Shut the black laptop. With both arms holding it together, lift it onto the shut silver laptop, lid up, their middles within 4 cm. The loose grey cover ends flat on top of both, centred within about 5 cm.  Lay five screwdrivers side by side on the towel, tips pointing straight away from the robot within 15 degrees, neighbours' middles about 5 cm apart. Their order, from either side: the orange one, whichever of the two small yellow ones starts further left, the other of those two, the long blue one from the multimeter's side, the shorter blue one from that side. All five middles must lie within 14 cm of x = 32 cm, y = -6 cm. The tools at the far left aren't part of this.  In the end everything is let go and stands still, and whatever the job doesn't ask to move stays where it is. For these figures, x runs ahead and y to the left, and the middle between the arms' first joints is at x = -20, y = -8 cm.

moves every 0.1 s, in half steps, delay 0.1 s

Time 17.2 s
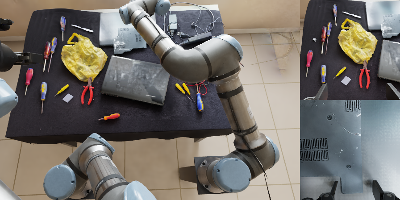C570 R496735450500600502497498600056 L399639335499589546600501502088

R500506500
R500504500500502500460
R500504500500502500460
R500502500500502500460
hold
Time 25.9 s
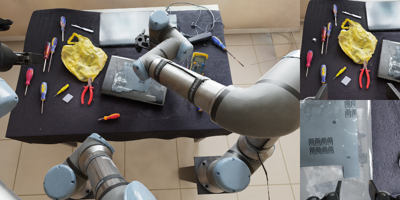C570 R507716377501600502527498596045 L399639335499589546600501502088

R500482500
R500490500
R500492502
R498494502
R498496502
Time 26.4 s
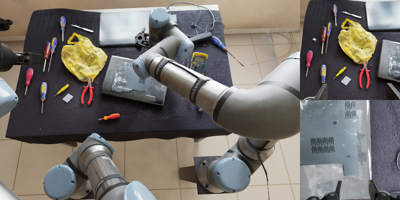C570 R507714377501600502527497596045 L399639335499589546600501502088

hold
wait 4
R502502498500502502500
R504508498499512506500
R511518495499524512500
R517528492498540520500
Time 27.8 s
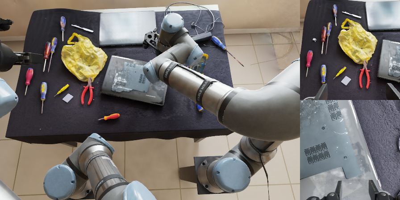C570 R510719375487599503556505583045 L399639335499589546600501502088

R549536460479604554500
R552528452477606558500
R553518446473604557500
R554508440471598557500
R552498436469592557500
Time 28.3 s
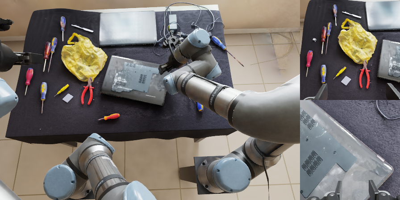C570 R517724370462592508585532542045 L399639335499589546600501502088

R550492434469582553500
R546486435470572549500
R539484440473560543500
R533484448478548536500
R525488461483534526500
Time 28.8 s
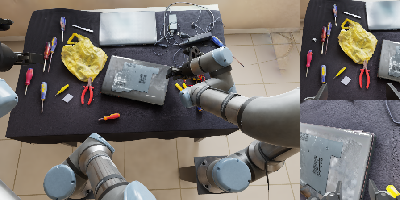C570 R525723360442580515581559496045 L399639335499589546600501502088

R516492472490522517500
R510496483493512509500
R505498491498506504500
R503500494
R502500496
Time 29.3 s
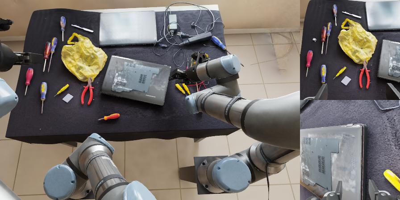C570 R527722357438577517576564486045 L399639335499589546600501502088

hold
hold
L499504506498502498500
L499518522497506494500
L500540548492510485500
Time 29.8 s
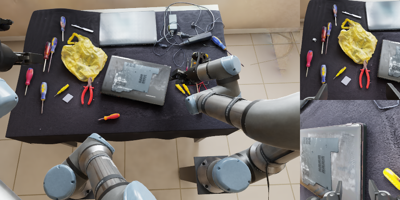C570 R527722356438577517575564486045 L399639335499589546600501502088

L505568577487518476500
L511602606480524467500
L525636630475530459500
L541670648470534452500
L562702655464536447500
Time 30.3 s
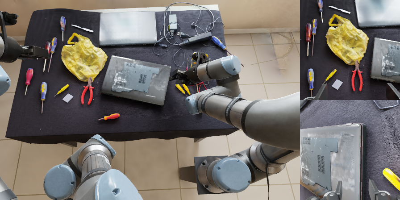C570 R527722356438577517576564486045 L400651347515591538599487492088

L554666619471528458500
L573686616469528458500
L590704606467528458500
L611730600463530455500
L592686576470524466500
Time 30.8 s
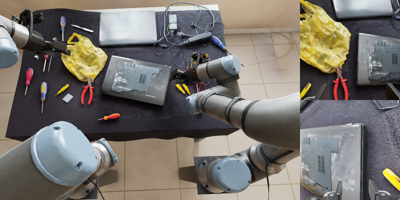C570 R527722357438577517576564486045 L410679367541589518591462482088

L603694563468522466500
L607690547470520468500
L609688535469520470500
L602672524471518472500
L581636514478514479500
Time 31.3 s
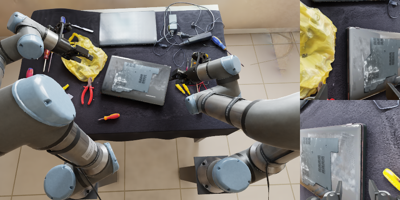C570 R527722357438577517576564486045 L427711377559580496578441480088

L556590507486510486500
L534554504491506493500
L518528502496502498500
L508514503
L504506502
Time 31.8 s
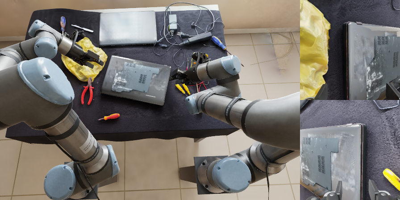C570 R527722357438577517576564486045 L433722377563577489574436480088

L502504500
hold
hold
hold
hold
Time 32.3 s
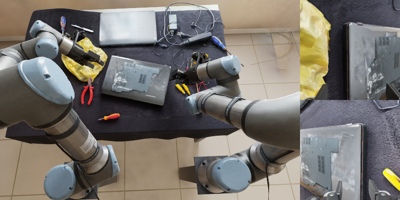C570 R527722357438577517576564486045 L434722378563577489574436480088

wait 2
R494510501 L506508501500500500460
R490518503 L512518499500502500460
R484526502500502500500 L518528498500502500460
R481532504 L525536497
R483528504 L523532497500502500471
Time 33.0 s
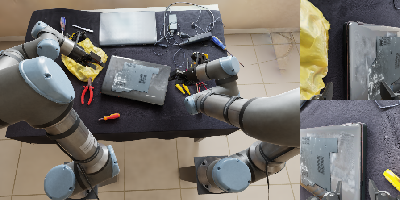C570 R526724357438577517575564486045 L435724377563577489574436480067

R481530504 L525532497500502500485
R477532505 L525532495
R475534507 L527534493
R473534507 L529536493
R471536507 L529536493
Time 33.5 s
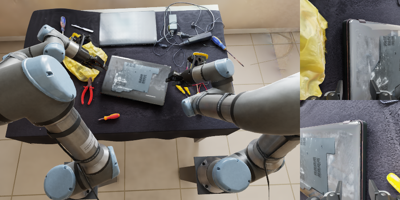C570 R522729357438577517575564485045 L439730377563577488574436480045

R471534509 L529536493
R473530509 L527532495
R477526507 L523528495
R483520506 L517522496
R487516505 L512516497
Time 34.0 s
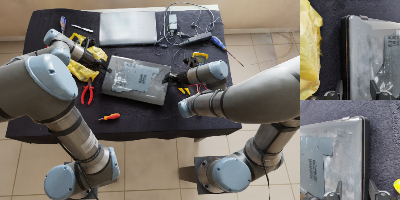C570 R519733358438577517575564485045 L443734376563577488574436479045

R491510505500500500495 L508510497500500500494
R494506503500500500495 L506508499500500500494
R496502503500500500490 L504504498500500500489
R498500504500500500490 L502502500500500500489
R498500504500500500493 L502502500500500500495
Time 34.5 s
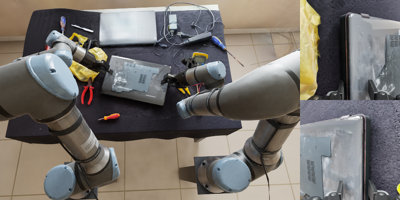C570 R518735358438577517575564485040 L444736375563577488574436479039

R498500502500500500495 L500502500500500500495
R500498502 L500498500
R500496502 L500496500
R500492500 L500494500
R500490500 L500490500
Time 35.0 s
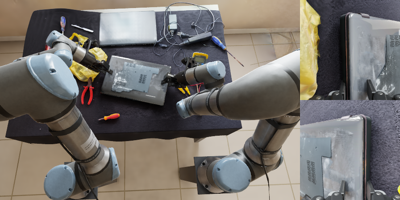C570 R517735359438577517576564485035 L444736375563577488574436479036

R500488500502500500494 L500490500500500500494
R500488500502500502494 L500488500500500500494
R498488502502500502494 L500488502500500500494
R498488502 L500488502
R496484502 L502484502
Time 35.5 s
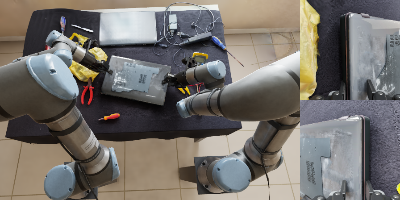C570 R518735359439577517576563485032 L444735375563577488574436480036

R496480502 L502482502
R498472502 L502472502
R496464502 L502466502
R496456502 L502458504
R496450502 L502452504
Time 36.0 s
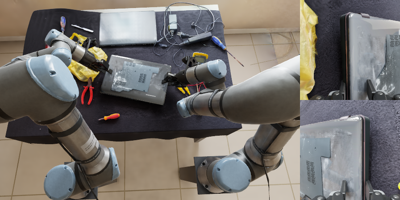C570 R518732358439577517576564484032 L444733375563577487574436480036

R496446502 L502448504
R498444502 L502444502
R498442502 L502444502
R498454502 L502454502
R498466502 L502466502
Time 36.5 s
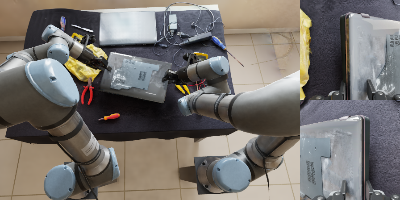C570 R518726358439577517576564484032 L444726375563577487574436480035

R496478502 L502478502
R496484502 L502486502
R496488502 L502490502
R496490502 L502492502
R496492502 L502492502
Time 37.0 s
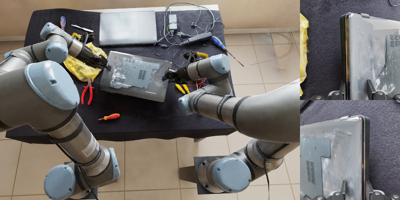C570 R518723358439577517576564484032 L444724375563577487574436480035

R496492502 L502492502
R496492502 L502492502
R498492502 L502492502
R498492502 L502492502
R498492502 L502494502
R496492502 L502494502
R496492502 L502494502
R496492502 L502494502
R494492513 L499494512
R493492525 L497494522502498498490
R491492537502496500500 L494494532
R493494545 L494496536500496498490
R492494549 L493496539
R492494549502496502500 L493496539500496500490
R492494547 L493496539
